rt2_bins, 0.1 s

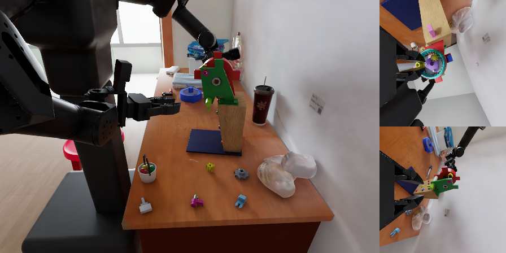R 282 -136 251, 84 50 -21, 52 -86 1, 35. L 431 117 280, -17 -98 2, -33 8 94, 17. Camera 307 -780 552, 3 86 -51, 100 -4 -1

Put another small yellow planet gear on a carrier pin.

0 128 128 128 128 128 128 161 128 127 128 128 128 128 227
